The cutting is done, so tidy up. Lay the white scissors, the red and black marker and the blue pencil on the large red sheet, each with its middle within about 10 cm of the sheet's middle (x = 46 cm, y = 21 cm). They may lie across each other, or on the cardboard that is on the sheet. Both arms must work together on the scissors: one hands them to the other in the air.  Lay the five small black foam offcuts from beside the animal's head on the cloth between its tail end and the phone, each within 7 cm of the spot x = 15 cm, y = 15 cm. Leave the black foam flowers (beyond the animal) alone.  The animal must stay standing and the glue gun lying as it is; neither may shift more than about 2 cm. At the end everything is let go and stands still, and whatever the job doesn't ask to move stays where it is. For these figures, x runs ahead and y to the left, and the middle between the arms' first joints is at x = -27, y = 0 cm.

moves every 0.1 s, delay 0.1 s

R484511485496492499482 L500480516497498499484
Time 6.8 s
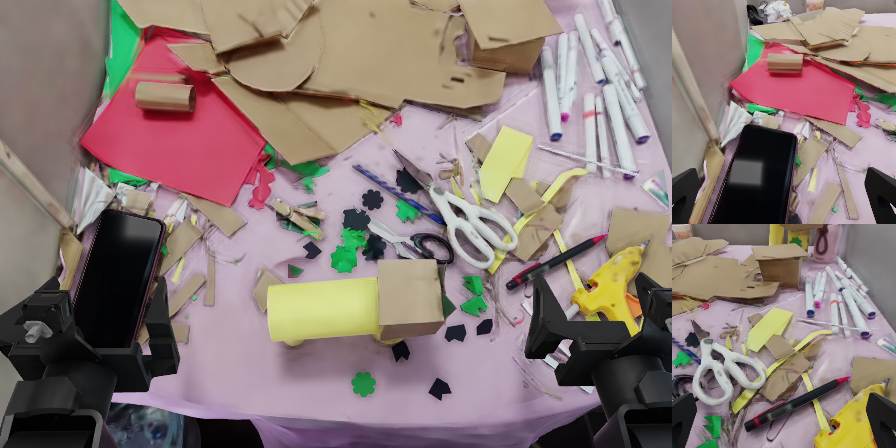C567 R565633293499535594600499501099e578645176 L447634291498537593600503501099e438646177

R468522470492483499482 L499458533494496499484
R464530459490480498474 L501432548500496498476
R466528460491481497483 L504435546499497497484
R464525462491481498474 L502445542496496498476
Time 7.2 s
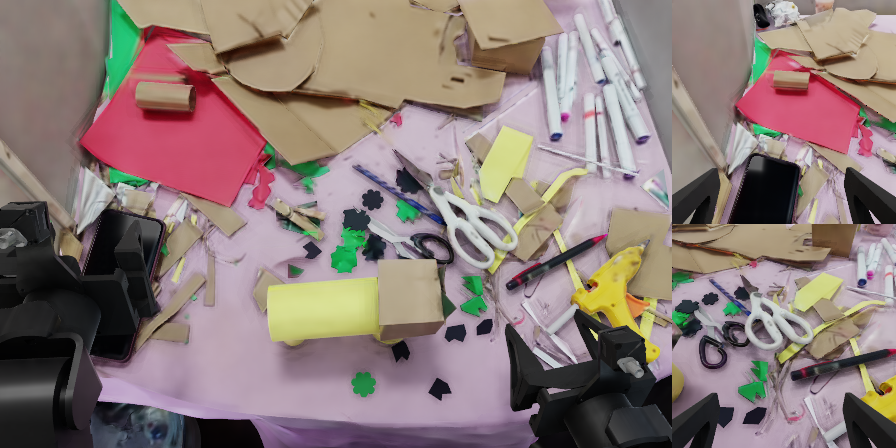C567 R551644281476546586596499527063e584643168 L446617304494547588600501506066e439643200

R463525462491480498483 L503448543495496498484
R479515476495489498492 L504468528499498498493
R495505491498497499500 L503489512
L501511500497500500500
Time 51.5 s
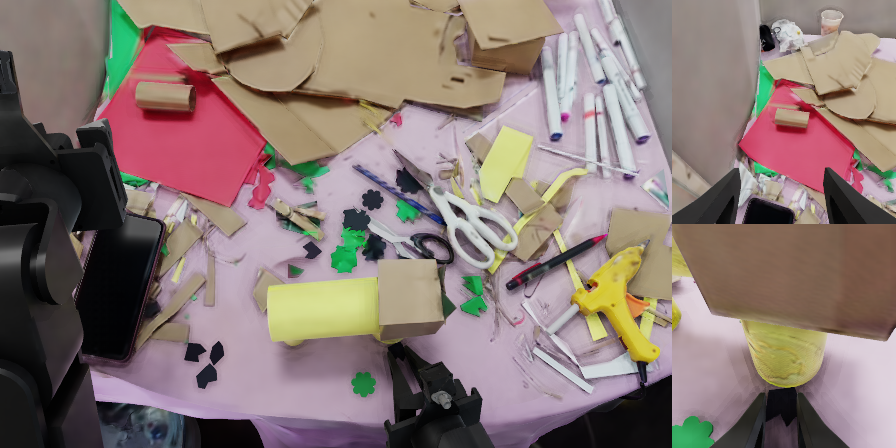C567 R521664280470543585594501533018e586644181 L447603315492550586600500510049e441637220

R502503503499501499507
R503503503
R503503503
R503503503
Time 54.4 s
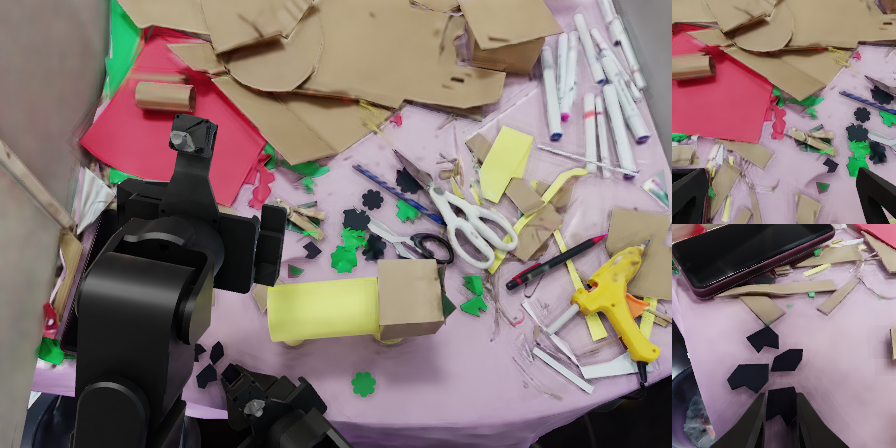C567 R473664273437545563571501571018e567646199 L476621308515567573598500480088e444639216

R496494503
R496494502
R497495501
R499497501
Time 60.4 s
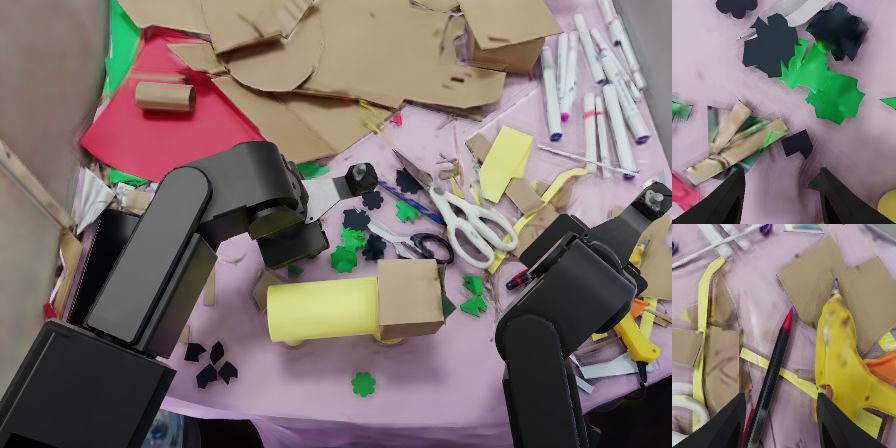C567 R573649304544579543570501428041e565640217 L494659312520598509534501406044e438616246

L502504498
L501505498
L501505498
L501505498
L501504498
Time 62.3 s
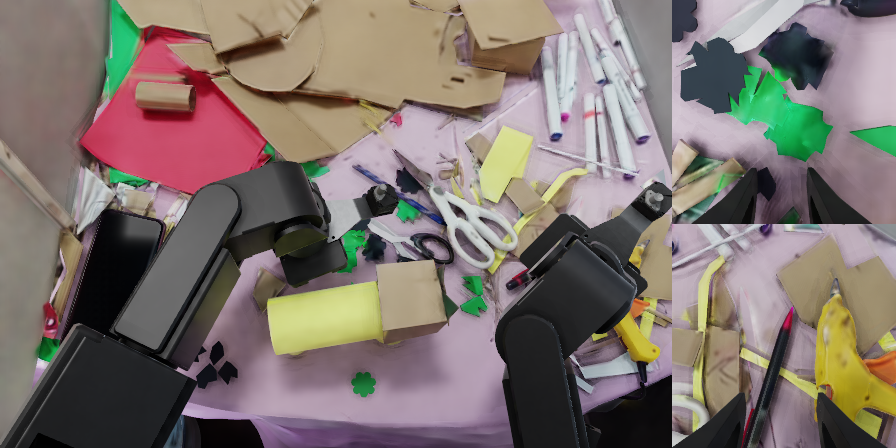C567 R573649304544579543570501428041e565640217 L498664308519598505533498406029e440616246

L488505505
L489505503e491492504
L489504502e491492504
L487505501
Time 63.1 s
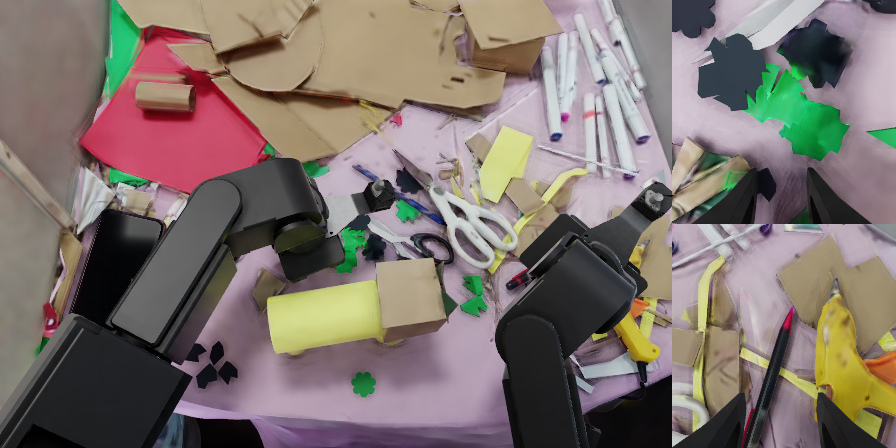C567 R573649304544579543570501428041e565640217 L497665310518598507534500406029e439614248

L492502501
L496502500
L499502500
hold
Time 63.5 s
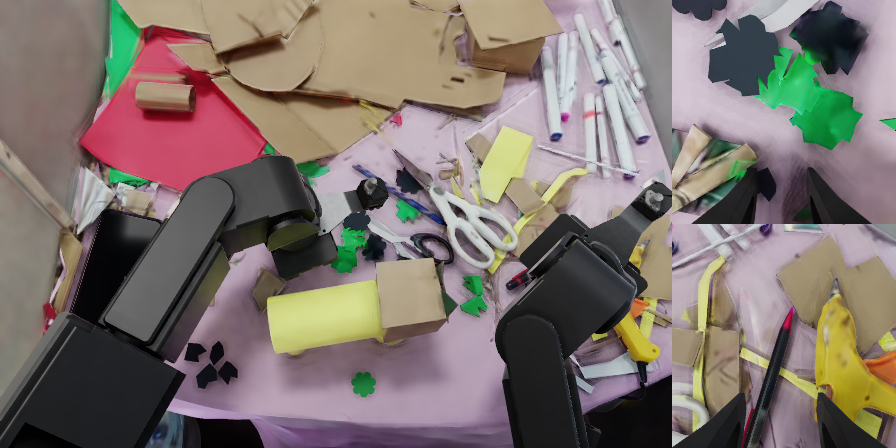C567 R573649304544579543570501428041e565640217 L495665311517598507535501406029e438614248

L499502499499500500483
L500502499499500500483
L500502498499500500492
L502502497
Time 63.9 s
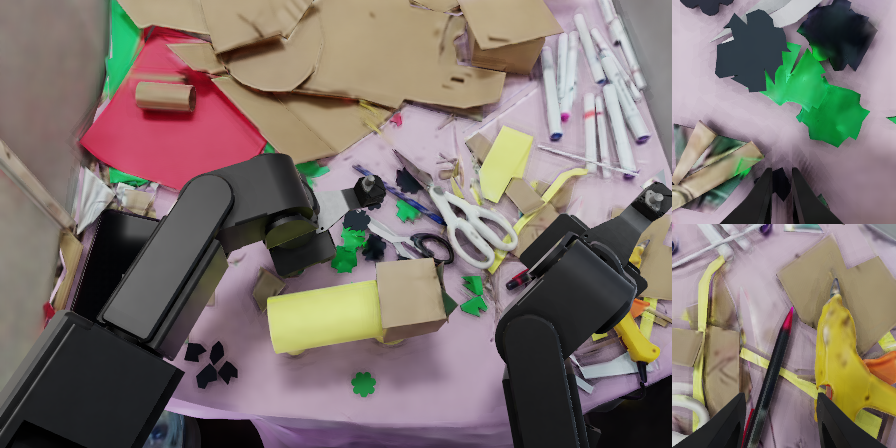C567 R573649304544579543570501428041e565640217 L495665311516598507535501406011e438613248

L502502498
L502502498
L502500498
L502498498
L502495499
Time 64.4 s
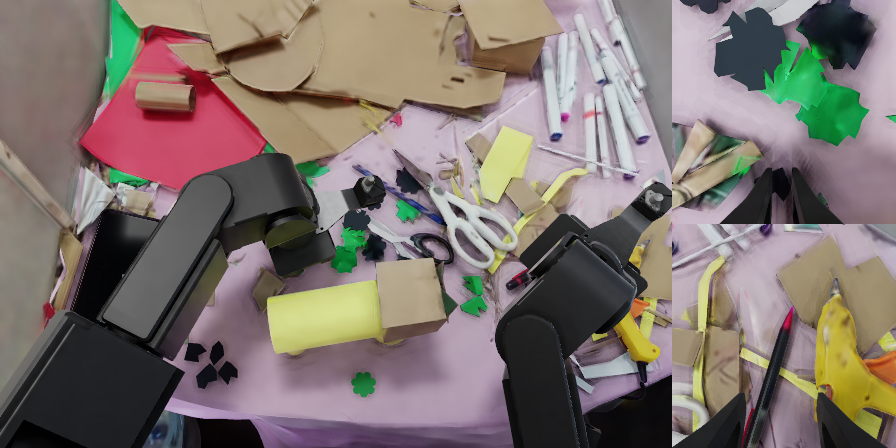C567 R573649304544579543570501428041e565640217 L494665311516599506535500406011e437613248

L502493501
L501492502501501498511e492490505
L500491503502501498511e490488506
L495494503503502502515
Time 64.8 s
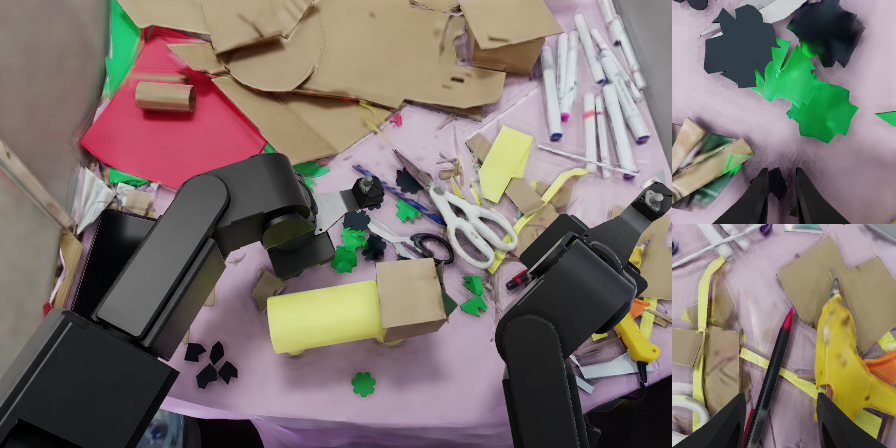C567 R573649304544579543570501428041e565640217 L493664310517598504536498407020e436612249

L501493503502501500510
L505493502502501499506
L505494501
L505494501e498495503
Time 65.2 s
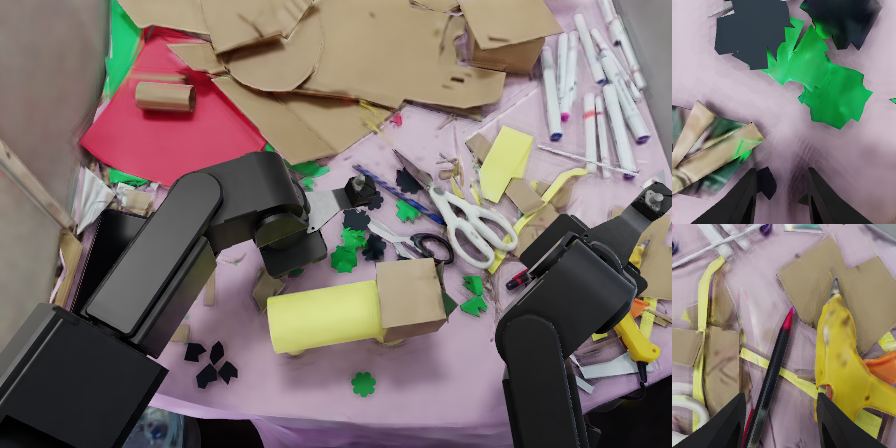C567 R573649304544579543570501428041e565640217 L492665310516599504536498407030e434610249

L505493502e499495503
L504494501
L506494501
L506495501
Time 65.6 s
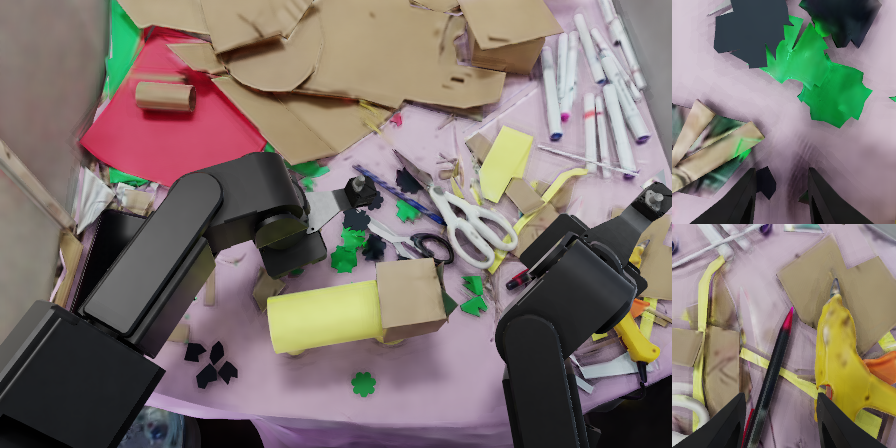C567 R573649304544579543570501428041e565640217 L492664310516599505536499407030e434610250

L505496501
L504498501
L503498500
hold
hold
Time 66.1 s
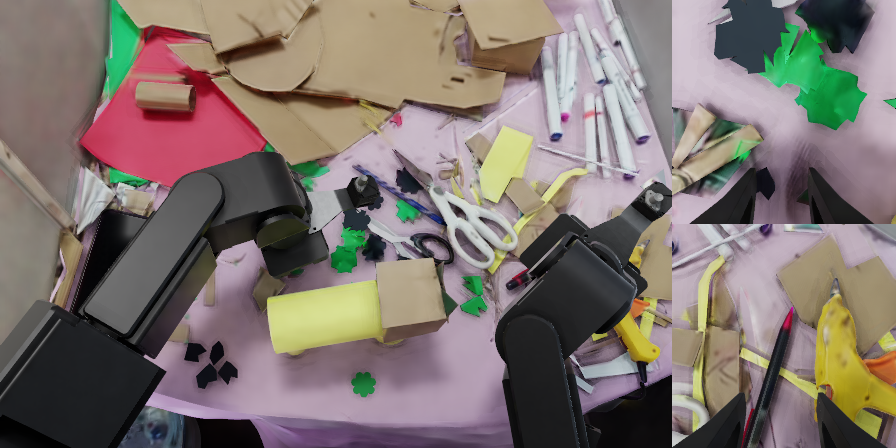C567 R573649304544579543570501428041e565640217 L493664310516599505535499406030e434610250

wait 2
L501499501500500499500e500501499
L503497501501499496500e501506496
L505494502503497493500e502514490
L508493501504497490500e505522483
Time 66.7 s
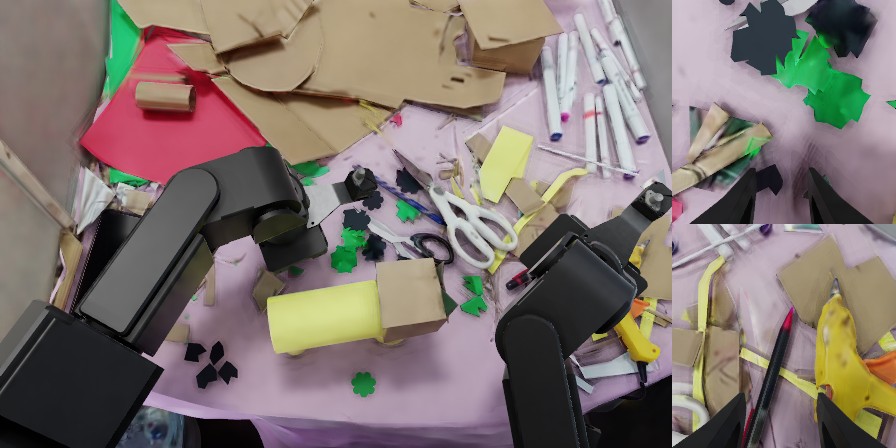C567 R573649304544579543570501428041e565640217 L492660313519598510538502407030e434612248

L510496497504496488500e508529477
L505495499504493487500e510531474
L495494500505490487500e509531471
L486496501505488488500e509530469
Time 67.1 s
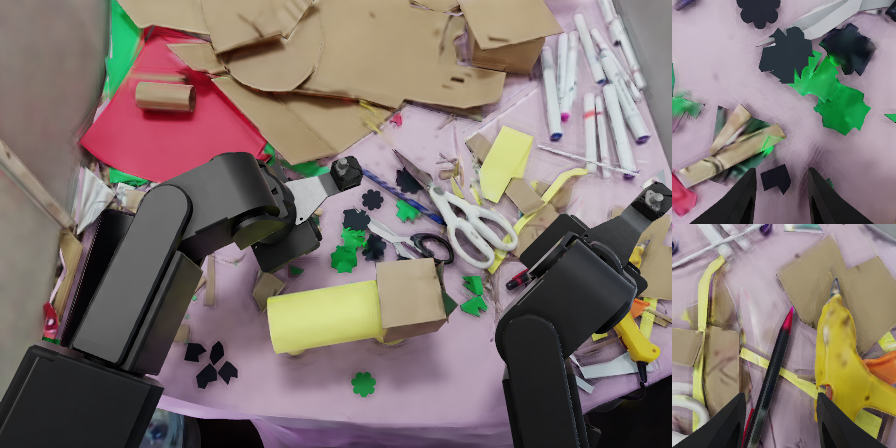C567 R573649304544579543570501428041e565640217 L491658314532593520547502412030e436622239

L480501497504488490500e510529468
L478504496503488491500e511525470
L478506495502489493500e511521474
L481507494500491495500e509515479
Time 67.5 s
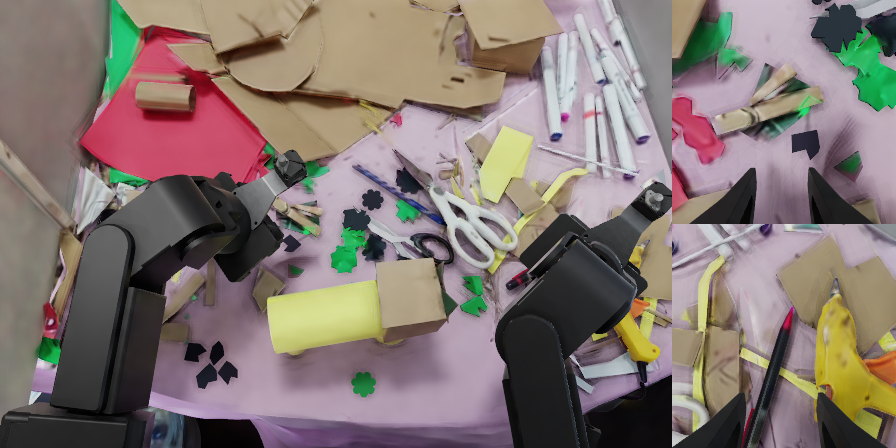C567 R573649304544579543570501428041e565640217 L480659314537588530561502421030e439631229

L490505495500495497500e506510487
L498504496e504505493
L503502497
L504503497
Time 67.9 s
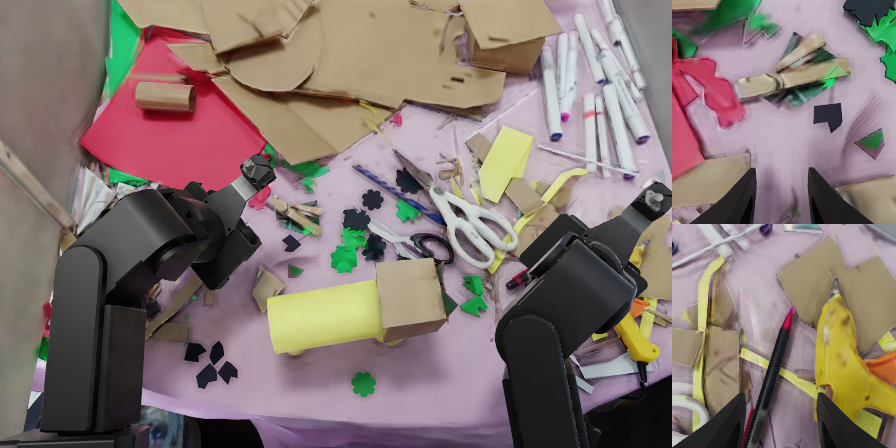C567 R573649304544579543570501428041e565640217 L477660313537587533565501424030e440634225

L504503497
L504503497
L504503497
L503503497
L501502498
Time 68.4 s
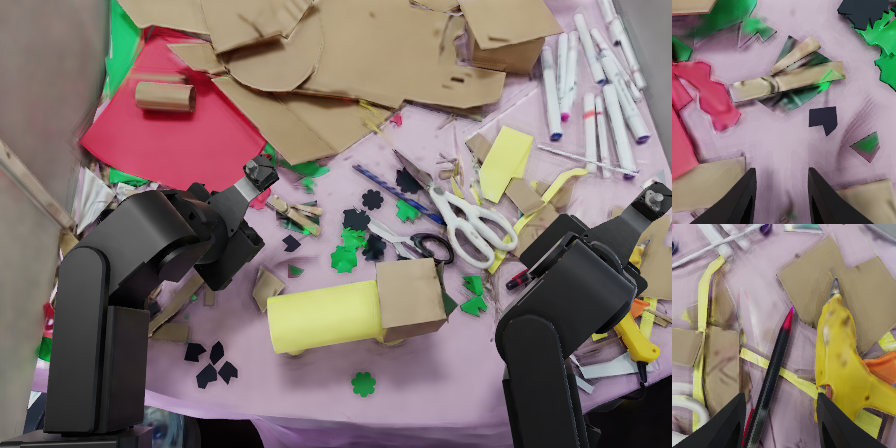C567 R573649304544579543570501428041e565640217 L478660313538587532565500424030e441634225

hold
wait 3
L507501500499502501500
L515502501498504502500
L520502502498505502500
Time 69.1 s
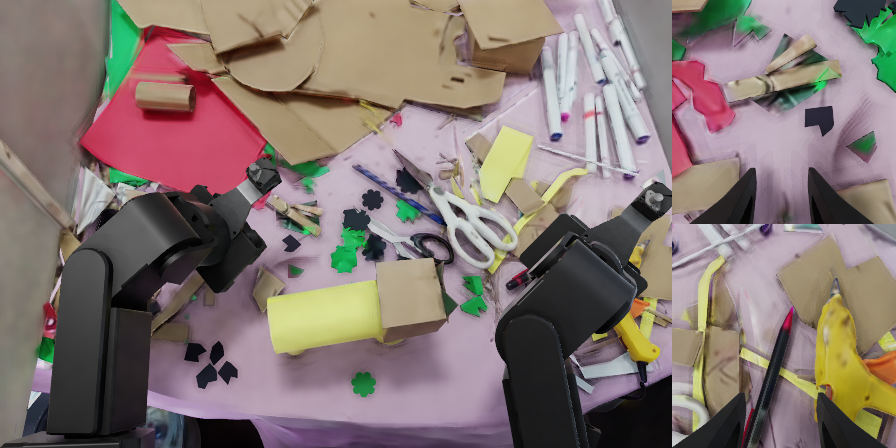C567 R573649304544579543570501428041e565640217 L480661312538587531564500423030e442634225

L518502502498504502500
L513500504499503502500
L507501503e494494509
L506501503498502501500e493493509
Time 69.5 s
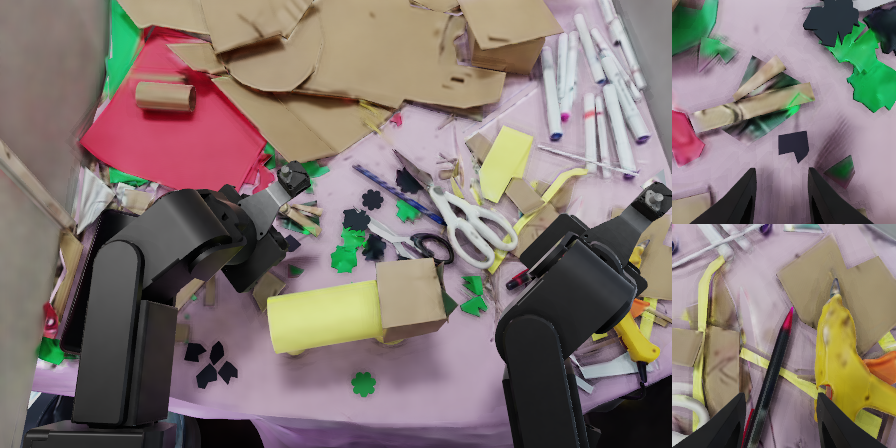C567 R573649304544579543570501428041e565640217 L487661312538588528560500420030e444633227

L503502502498503502500
L498502504
L501502503499501502500
L504502503499502503500
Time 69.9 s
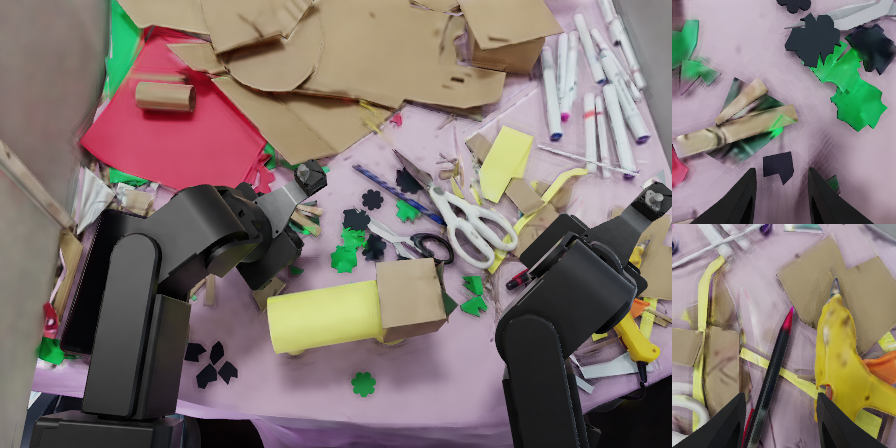C567 R573649304544579543570501428041e565640217 L489662312538589526558499419030e444632229

L501501504499502502500e493493509
L501499503e493494507
L496501502
L491502503
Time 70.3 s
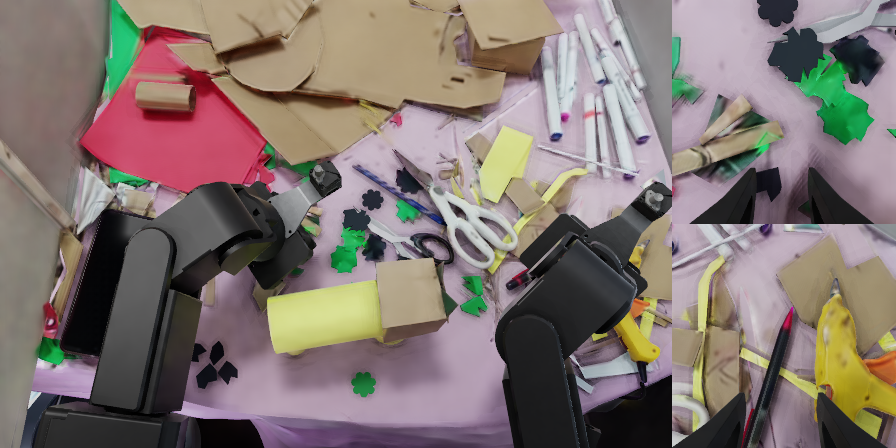C567 R573649304544579543570501428041e565640217 L492661312538589524556499417030e444631230

L491501503
L492501503
L494501503
L498500501
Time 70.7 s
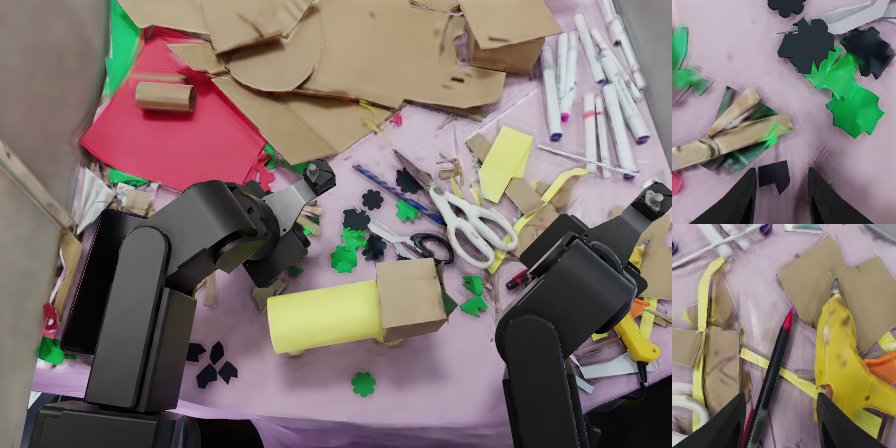C567 R573649304544579543570501428041e565640217 L490662313537590524556499417030e443631231

hold
hold
L499502503
L499504505
L498506503
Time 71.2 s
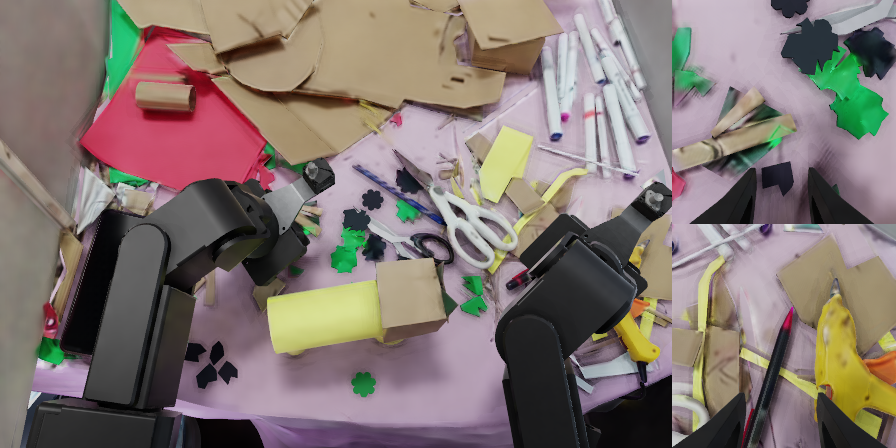C567 R573649304544579543570501428041e565640217 L490662313537589525556499417030e443630231

L499507500
L499508499
L499509498
L498507498499500501495
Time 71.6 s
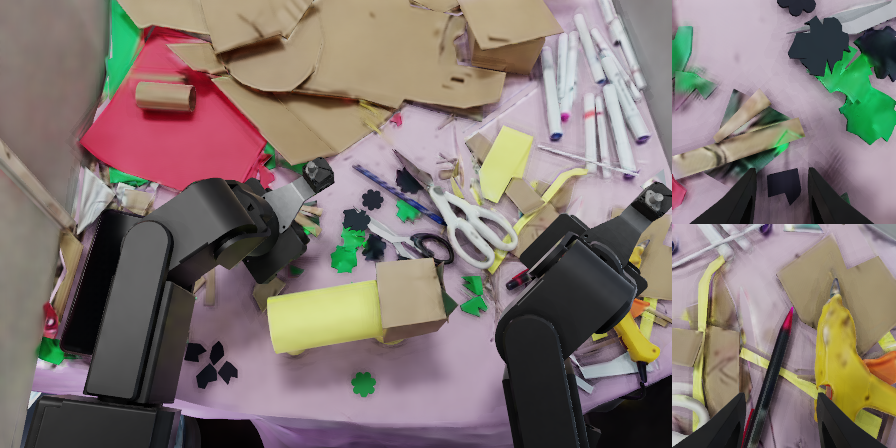C567 R573649304544579543570501428041e565640217 L490664314537589525556499417030e443630232

L499505498499500501495
L499504498500500501495
L500504498499500501495
L500503497499500500495
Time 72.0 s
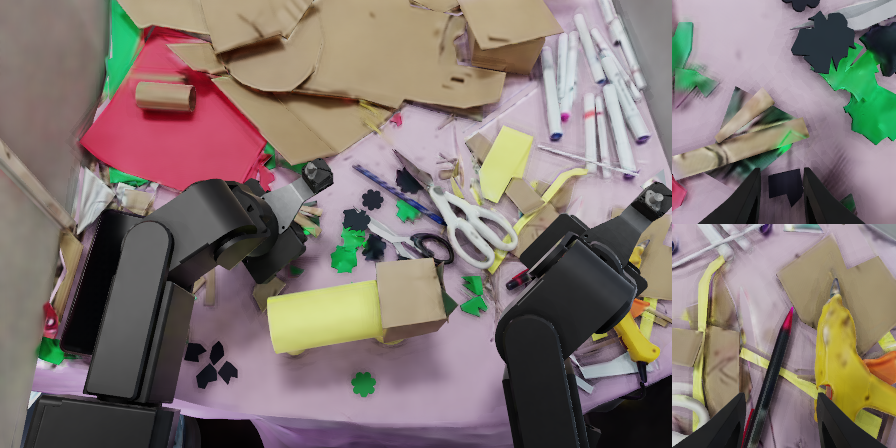C567 R573649304544579543570501428041e565640217 L490665314537590525556500417024e443630232

L501503498499500500495
L500503498499500500495
L500502498500500500495
L500503498499500500495
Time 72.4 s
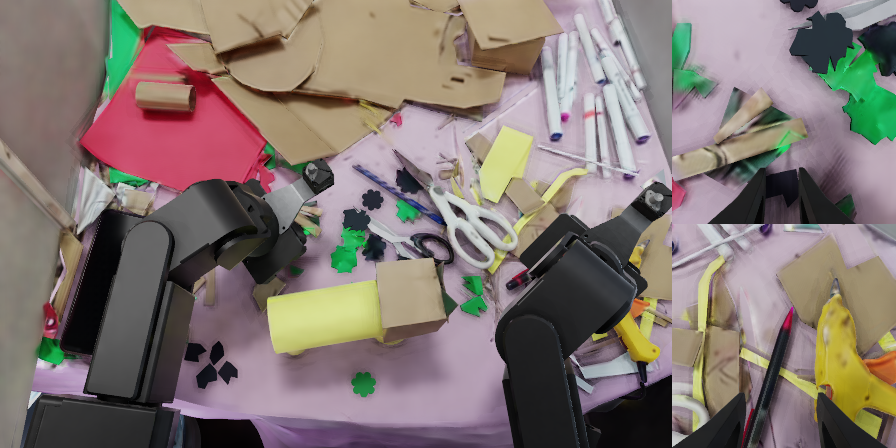C567 R573649304544579543570501428041e565640217 L490665314537590525556500417019e443630232

L500502499499500500495
L500502499500500500508
L500503498
L500502499
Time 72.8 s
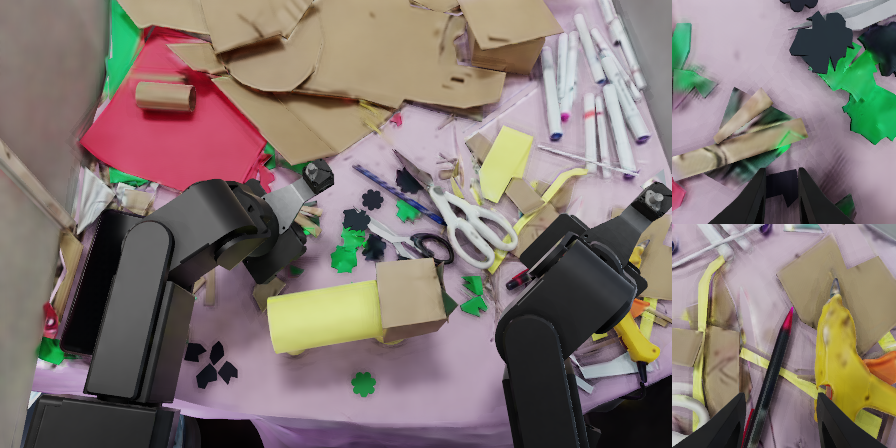C567 R573649304544579543570501428041e565640217 L490665314537590525556500417019e443630232

L500501500
hold
L497493498501499499500
L494485498502499498500
L486482497504494495500
L478483497506490494500
